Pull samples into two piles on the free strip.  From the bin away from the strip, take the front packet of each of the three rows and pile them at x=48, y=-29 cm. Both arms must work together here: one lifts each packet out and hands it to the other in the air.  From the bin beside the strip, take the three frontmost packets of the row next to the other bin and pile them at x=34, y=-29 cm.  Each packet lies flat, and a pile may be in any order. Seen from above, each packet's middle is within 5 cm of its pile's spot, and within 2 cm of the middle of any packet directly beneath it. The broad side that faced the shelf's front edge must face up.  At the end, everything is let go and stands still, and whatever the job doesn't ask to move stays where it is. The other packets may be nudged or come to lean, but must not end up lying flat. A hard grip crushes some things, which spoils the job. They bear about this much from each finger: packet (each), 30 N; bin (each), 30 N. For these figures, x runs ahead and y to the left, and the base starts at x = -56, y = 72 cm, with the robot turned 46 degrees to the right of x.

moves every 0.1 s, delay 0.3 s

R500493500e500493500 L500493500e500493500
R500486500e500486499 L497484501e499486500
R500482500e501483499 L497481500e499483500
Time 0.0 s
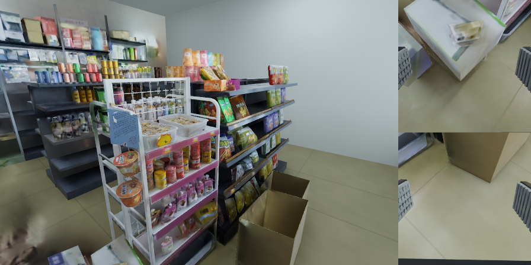C517 R606695387498571571600502501082e611635255 L392695390502570571600498499083e387635257 E500517

R500482500e501483499 L498481500e500483500
R501482500e500482499 L498481501e500482500
R501482500e500482499 L498482501e500482500
R500483499e500482499 L498481501e500482500
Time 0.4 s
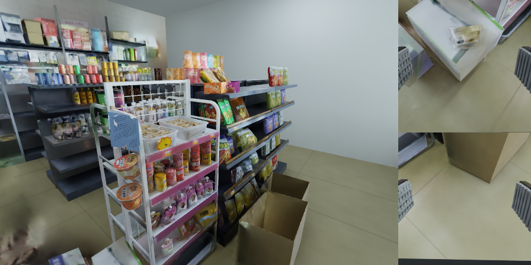C516 R607691390499571571600502500081e611633258 L394692394503571571600498498082e388633262 E500517

R500483500e500483499 L498481500e500483500
R500482500e500483500 L498481500e499483500
R500482500e500482499 L498481501e499482500
R500483500e501482499 L498481501e500482500
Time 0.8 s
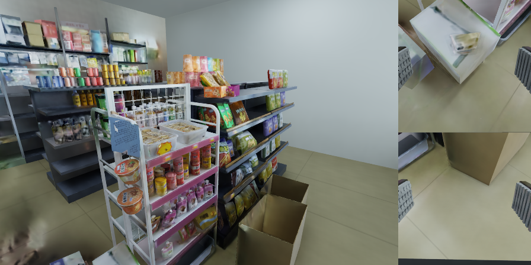C517 R607695387498571571600502501081e612636255 L393695390502570571600498499082e388636257 E500517

R500482500e501483499 L498481501e500483500
R500482500e500483499 L497481500e500483500
R501482500e500482499 L498481500e500482499
R501482500e500482499 L498481500e499482500
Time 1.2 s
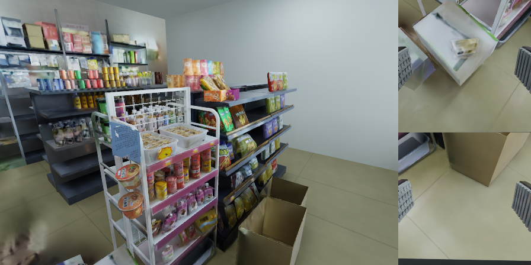C516 R606692393497571571600502503081e613633261 L392692392501570571600498500082e389633259 E500517

R500482500e500482499 L498481501e499482500
R500482499e500483499 L498481501e500483500
R500482500e501483499 L498481501e500483500
R500482500e501482500 L498482501e500482500
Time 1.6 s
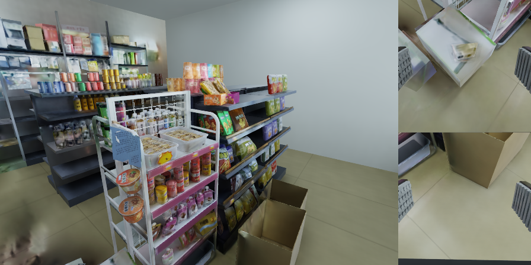C517 R607696391499571571600502500081e611637259 L393696395503570571600498498082e388637262 E500517

R500482500e500482499 L498481500e499482499
R500483500e500483499 L498481500e499482499
R500483500e500483499 L498481500e500483500
R500482500e500483499 L498481501e500483500
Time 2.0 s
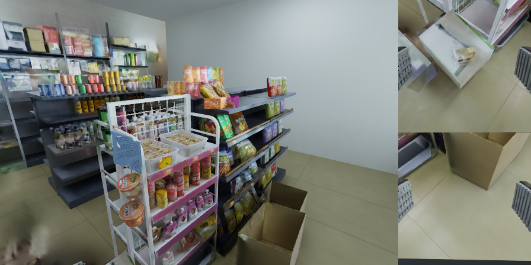C517 R606695390497571571600502502081e612637258 L392695390502570571600498500082e389637258 E500517

R500482500e500482499 L498481501e500482500
R500482500e501482499 L498481500e500482500
R501482500e501482499 L498481500e499482500
R501482499e500483499 L498481501e499483500
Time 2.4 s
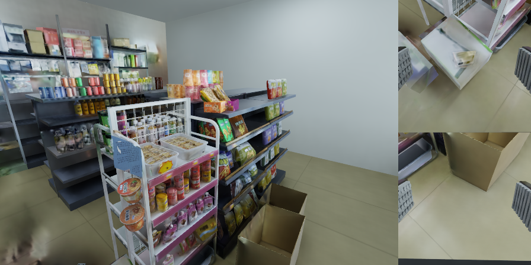C517 R606697390498571571600502501081e611638258 L392697391502570571600498499082e388638259 E500517

R500482499e500483499 L497481501e500483500
R500483500e500482500 L498482501e500482500
R500482500e500482500 L498481500e500482500
R500482500e500483500 L498481500e500483499
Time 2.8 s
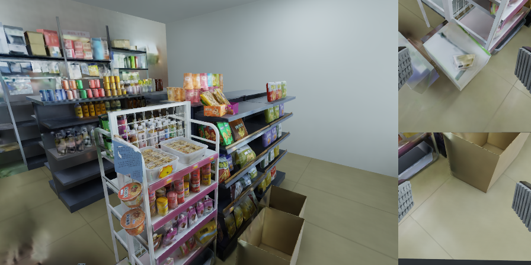C517 R606693389498571571600502502081e612634257 L392693390502570571600498499082e388634257 E500517

R500482500e500483500 L498481501e499483500
R500482500e500482500 L498481501e499482500
R500482500e501482500 L498481500e500482499
R500483500e501482500 L498481500e500482499
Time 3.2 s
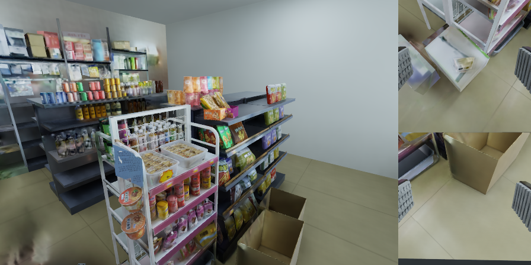C517 R606699387498571571600502501081e611641255 L393699390502570571600498498082e388641257 E500517

R501482500e500482500 L498481501e500482500
R500482500e500483499 L498481501e499483500
R500482500e500483500 L498481500e499483499
R500483500e500482499 L498481500e500482499
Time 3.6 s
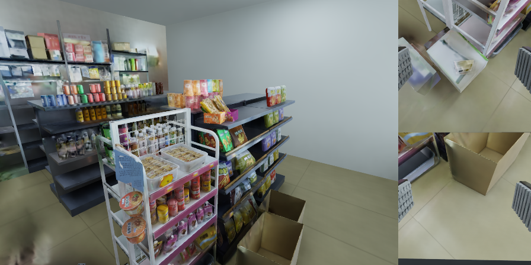C517 R607696390498571571600502501081e613638258 L394696392502570571600498499082e389638260 E500517

R500483500e500482499 L498481501e500482500
R500482499e500483499 L498481501e500483500
R500482500e501483499 L498481500e500483500
R500482500e501482500 L498481500e499482499
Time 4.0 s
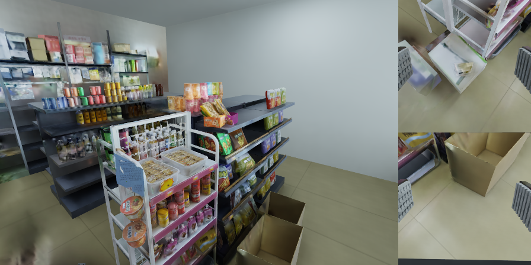C517 R606693389499571571600502500081e610634256 L392693392503570571600498498082e387634260 E500517

R501482500e500482499 L498482501e499482500
R501483500e500483499 L498481501e500482500
R500482500e500483499 L497481500e500483499
R500487500e500488499 L498486500e500488500
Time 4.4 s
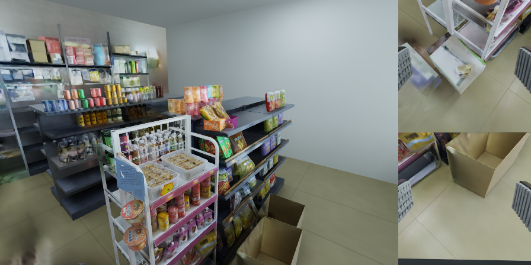C517 R607691393499571571600502500081e612632260 L394691396503570571600498498082e388632264 E500517

R500495500e500495499 L498494501e499495500
Re500497499 L498498501e500497500
Re500497499 L498498500e500498499
Re500497499 L498498500e500498500
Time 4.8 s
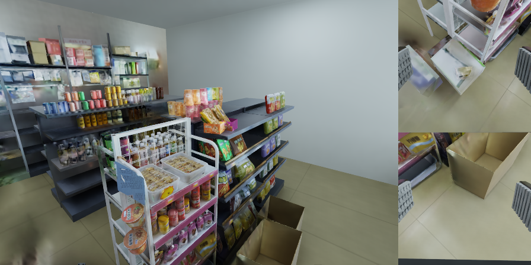C517 R607695395498571571600502501081e612637262 L393695397502570571600498499082e388637265 E500517

Re500497499 L498498501e500498500
L498498501
L498499500
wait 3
E500673
E500673
E500626
E500555
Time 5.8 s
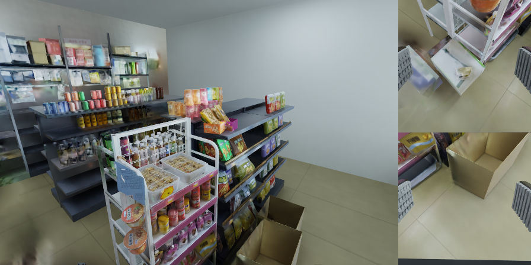C517 R607695395498571571600502501081e612637262 L393695397502570571600498499082e388637265 E500517

E500512
hold
hold
R498498501e501499501
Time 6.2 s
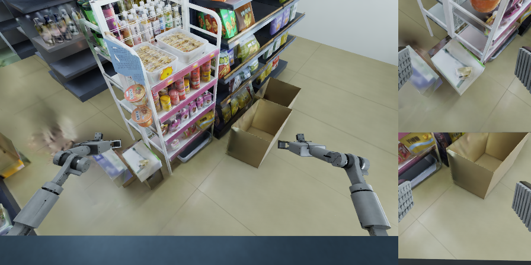C551 R605689384499571571600502500081e610631252 L392689388503570571600498498082e386631256 E500551

R492495505500500503500e501499504
R483491510501499506500e502499508
R475487514502499507500e504498512
R467483517501499509500e506497517
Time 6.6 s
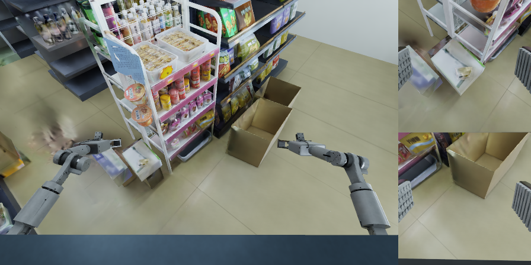C551 R604689384498571571600503500081e610631253 L392689388503570571600498498082e386631256 E500552

R460478519501499512500e507496522
R455473521501498514500e507495524
R450470520500498515500e507494528
R446467518499498516500e509492531
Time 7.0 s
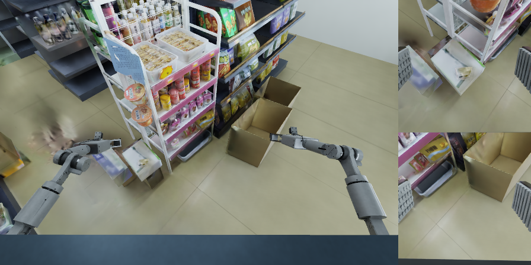C551 R592683391488569572599517501081e611630258 L392689388503570571600498498082e386631256 E500552

R442465515497496516500e509489535
R441462512496496516500e509487537
R441461507494497517500e510484538
R442461502492496516500e510481540
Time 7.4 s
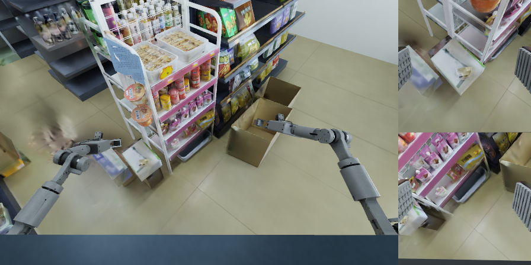C551 R569670398470564570591540503081e615627271 L392689388503570571600498498082e386631256 E500552

R446461498491496515500e510478541
R449461493489496514500e510475541
R454463488487496512500e509472542
R459465485485498510500e508468541
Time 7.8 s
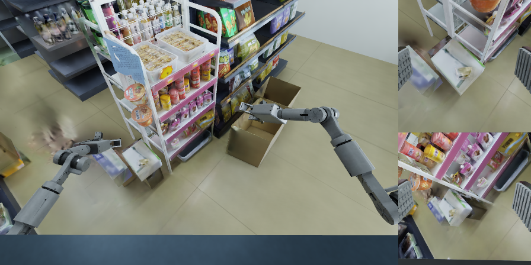C551 R543654400450561561577564500081e619620287 L392689388503570571600498498082e386631256 E500552

R466468483484499508500e508465540
R472469481483499506500e508462538
R480472479482500504500e509459536
R487474478482502502500e509458532
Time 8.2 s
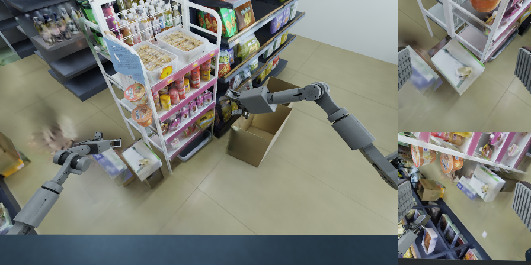C551 R523639394436562545564576486081e624608304 L392689388503570571600498498082e386631256 E500552

R495477480482504500500e509456529
R500478481482506499500e508454526
R506479482481508497500e508453523
R510479483482509496500e507453519
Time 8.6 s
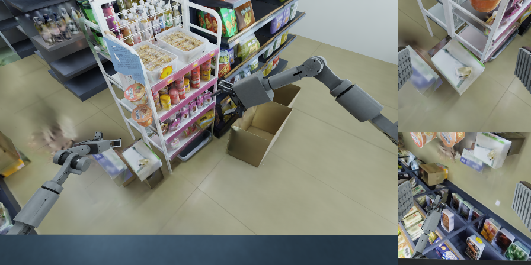C551 R515629385432568529559573466081e627593318 L392689388503570571600498498082e386631256 E500552

R515479486483510495500e508453515
R518479487484512495500e508453512
R520479489485513495500e509455508
R522480490485513494500e508457505
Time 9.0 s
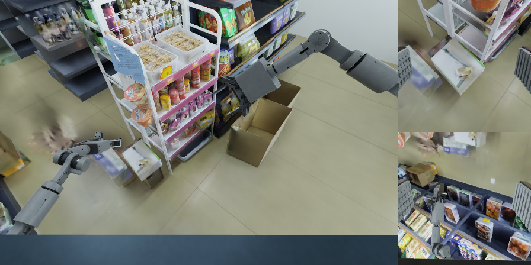C551 R518620375438577514553554435081e631571328 L392689388503570571600498498082e386631256 E500552

R522479491486514494500e507459503
R522479492488514495500e508462500
R522480492489514495500e508465498
R521481493490514495500e507468497
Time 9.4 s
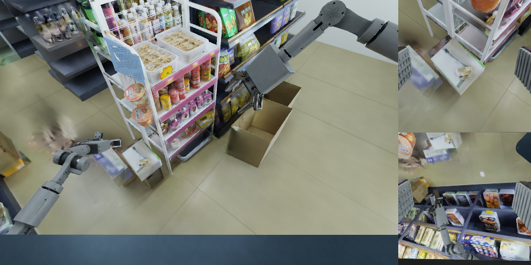C551 R527611369447584505541531414081e635553331 L392689388503570571600498498082e386631256 E500552

R518482494491513496500e507472496
R517483495492512497500e506475495
R515485495494510497500e506479495
R513488496495508497500e505483495
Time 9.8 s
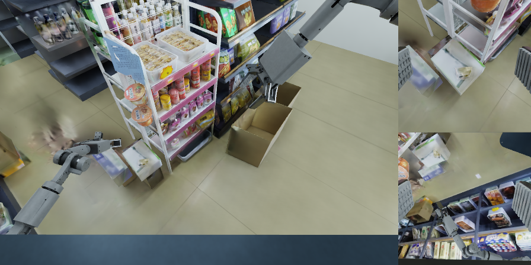C551 R536603365454589501522512403081e638538331 L392689388503570571600498498082e386631256 E500552

R510490497496507498500e504486496
R507493498497505499500e503490497
R504496499498503500500e502495498
R501498500e501498499
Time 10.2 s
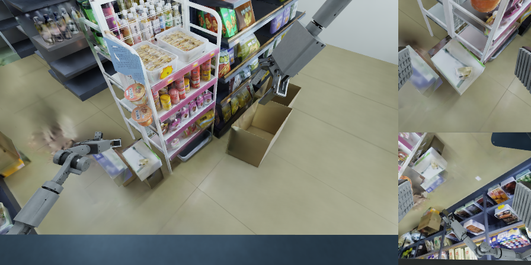C551 R542598363457590498508502400081e640530329 L392689388503570571600498498082e386631256 E500552

hold
hold
hold
hold
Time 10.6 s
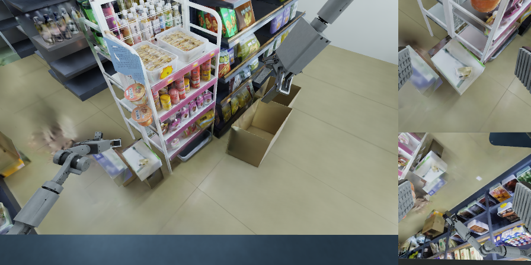C551 R543596362458591498504499400081e641528328 L392689388503570571600498498082e386631256 E500552

L507493497498503501500
L515485494497507503500
L529471489495513506500
L540461484493518508500e468491519
L545455484492521508500e466488532
L545453482492523510500
L548450485493522509500
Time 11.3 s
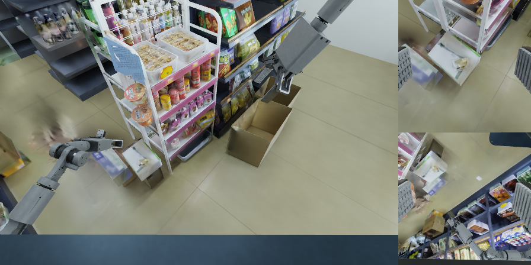C551 R543596362458591498504499400081e641528328 L401681383508576565599504484082e382630259 E500552

L548451484492522509500
L548450485492523509500
L549449486492522509500
L549449486493522509500
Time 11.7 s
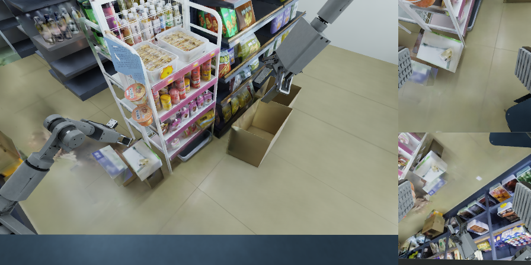C551 R543596362458591498504499400081e641528328 L418664375515585551589511455082e375626274 E500552

L549449485493522508500
L550449484492522508500
L550449485492522508500
L550449484492522508500
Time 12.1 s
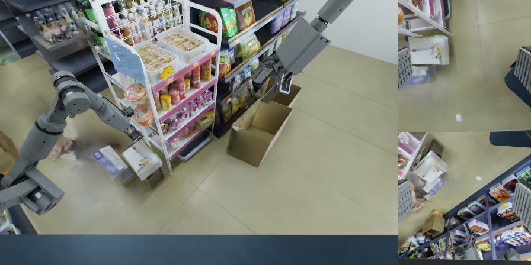C551 R543596362458591498504499400081e641528328 L440641365516594531563514423082e388614305 E500552

L550450483492522509500e549442539
L547452483492522509500e545439532
L542453486493520508500
L533465490496514505500
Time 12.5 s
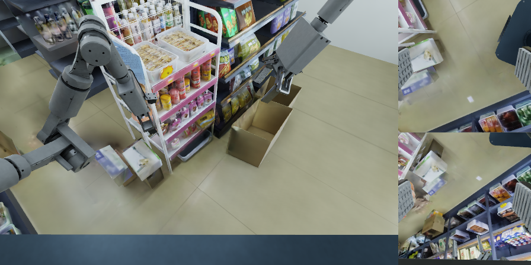C551 R543596362458591498504499400081e641528328 L461621356510599512531508405082e411595324 E500552

L522477493497509503500
L510489496498504502500e503480507
L503497499e495490505
L498500501
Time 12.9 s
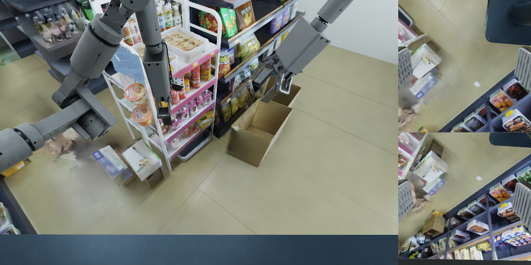C551 R543596362458591498504499400081e641528328 L476605350501600501505501400082e427575332 E500552

hold
hold
hold
B504497502
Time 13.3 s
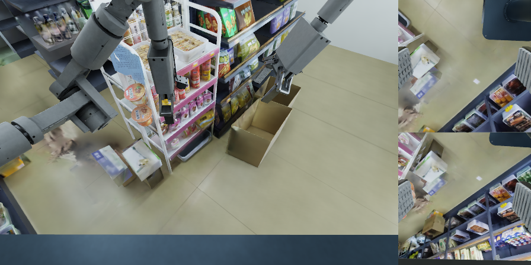C551 R543596362458591498504499400081e641528328 L478603349500600499503499400082e428570334 E500552

B508494505
B512491507
B514490508
B515489509
B514489509
B515489509
B515489509
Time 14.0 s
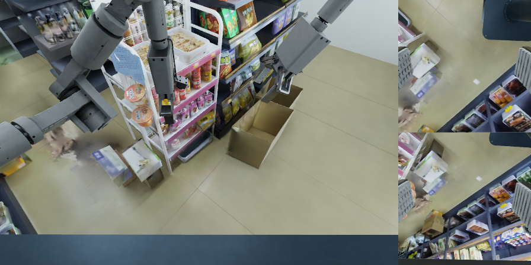C551 R543594362458591498504499400081e641526328 L478601349500600499503499400082e428568334 E500552

B515489509
B515489510
B514489510
B514489509
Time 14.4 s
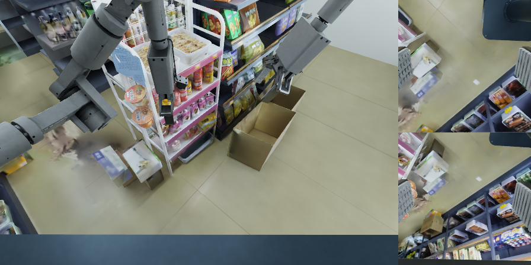C552 R545594364458591497505499400081e643526331 L480601350500600499504499400082e431568335 E500552

B514489509
B515489509
B515489509
B515489509
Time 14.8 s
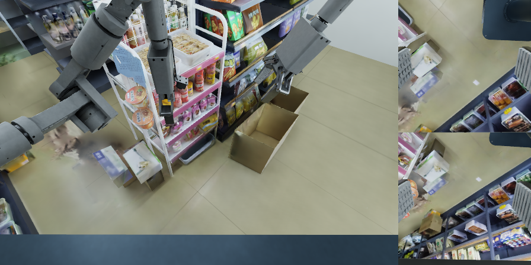C551 R542593365458591497505499400081e640525332 L476601351500600499504499400082e427567336 E500552

B515489509
B515489510
B515489509
B514489509
